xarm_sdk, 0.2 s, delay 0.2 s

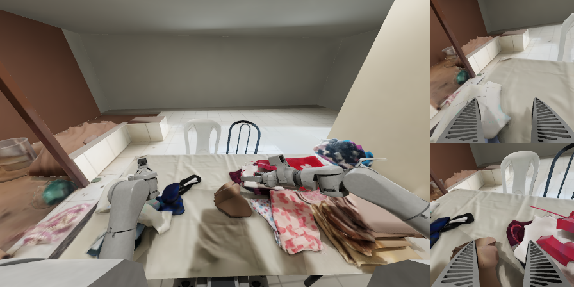R 373 -155 150, 63 51 -58, 51 -84 -19, 98. L 390 437 136, 66 54 -52, 53 -83 -19, 103. Base. Camera -120 27 634, 87 1 -50, 0 -100 0
right.set_servo_cartesian([372.6, -155.4, 150.4, -161.6, -52.2, 16.4])
right.set_gripper_position(692)
left.set_servo_cartesian([390.2, 436.8, 136.1, -159.9, -56.0, 15.5])
left.set_gripper_position(733)
base.move(0.0, 0.0, 0.0)

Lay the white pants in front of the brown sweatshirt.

right.set_servo_cartesian([347.4, -166.8, 144.1, -160.7, -51.5, 14.4])
right.set_gripper_position(744)
left.set_servo_cartesian([390.3, 436.7, 136.2, -159.9, -56.0, 15.5])
left.set_gripper_position(744)
base.move(-0.1, 0.0, 0.0)
